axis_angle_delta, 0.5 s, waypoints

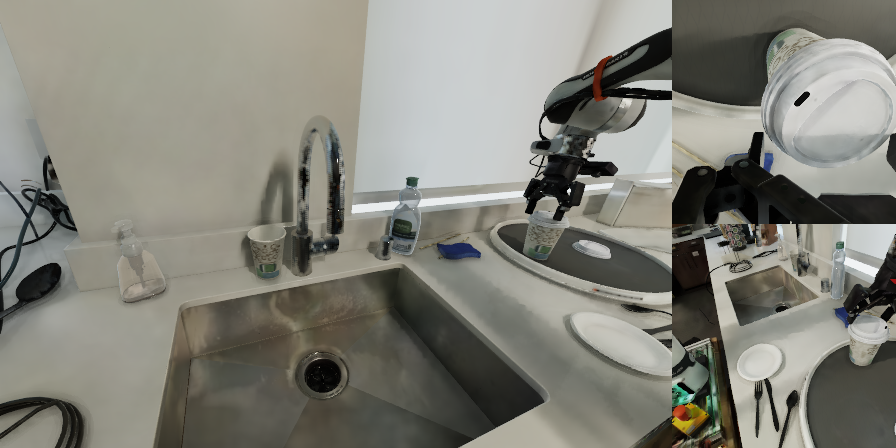R 555 -254 141, -12 27 -96, -95 25 19, 87. Camera 122 550 395, 84 -36 -40, -37 -93 5

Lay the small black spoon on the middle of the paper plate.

position: -2.0 0.6 5.0; rotation: 0.37 0.88 -0.30 0.3; gripper: 8.8
